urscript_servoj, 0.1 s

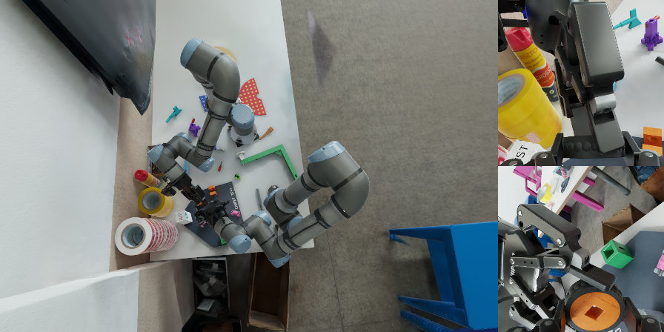R joints -59 -96 -130 -22 147 -1, 347 13 212, -27 82 -50, 55 -29 -78, 56. L joints -79 -66 -149 -40 36 90, 348 17 212, 31 -76 -57, -94 -17 -28, 57. Camera 219 244 1429, -11 -24 -96, -91 42 0
servoj([-1.0259, -1.6752, -2.2755, -0.3876, 2.5721, -0.0195]) # right
rq_move(92) # right
servoj([-1.3816, -1.1498, -2.5984, -0.6906, 0.6349, 1.5787]) # left
rq_move(90) # left

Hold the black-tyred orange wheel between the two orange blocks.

rq_move(208) # right
rq_move(207) # left
